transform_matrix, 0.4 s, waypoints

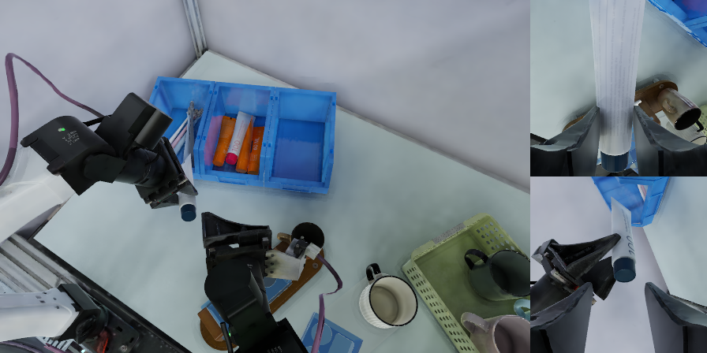R 253 147 222, 65 63 -42, -38 -20 -90, 47. L 289 243 190, 38 -1 -92, 79 -52 33, 27. Camera 149 -28 770, 38 24 -89, 52 -86 -2
right matrix: 0.655 -0.383 0.651 0.253 -0.747 -0.201 0.633 0.147 -0.112 -0.901 -0.418 0.222; gripper: 0.047
left matrix: 0.482 0.789 0.381 0.289 0.855 -0.519 -0.007 0.243 0.192 0.329 -0.925 0.190; gripper: 0.027

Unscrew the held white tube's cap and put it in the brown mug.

right matrix: 0.665 -0.367 0.650 0.254 -0.729 -0.131 0.671 0.156 -0.161 -0.921 -0.355 0.234
left matrix: 0.441 0.749 0.494 0.310 0.874 -0.483 -0.047 0.234 0.203 0.453 -0.868 0.213; gripper: 0.000
